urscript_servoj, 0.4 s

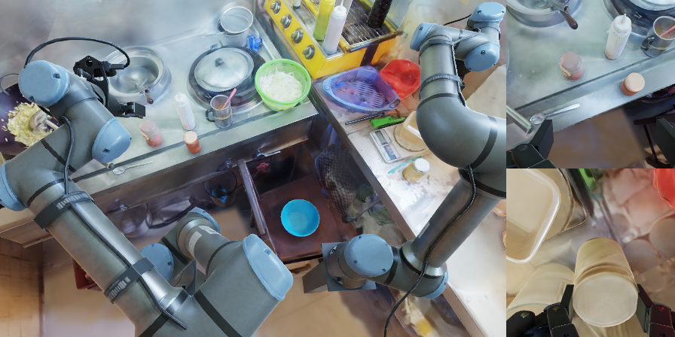R joints -112 -117 -72 -80 79 -99, 571 -732 179, -6 -19 -98, 97 -23 -1, 54. L joints -46 -54 -111 -85 71 41, 372 359 368, 46 -2 -89, -2 -100 1, 88. Camera -134 25 999, 46 -2 -89, -5 -100 -1
servoj([-1.9466, -2.0493, -1.2526, -1.3962, 1.3741, -1.7345]) # right
rq_move(99) # right
servoj([-0.8009, -0.9357, -1.9360, -1.4876, 1.2352, 0.7155]) # left
rq_move(0) # left

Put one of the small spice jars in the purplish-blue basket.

servoj([-1.8382, -1.9694, -1.2621, -1.4572, 1.3765, -1.7410]) # right
rq_move(215) # right
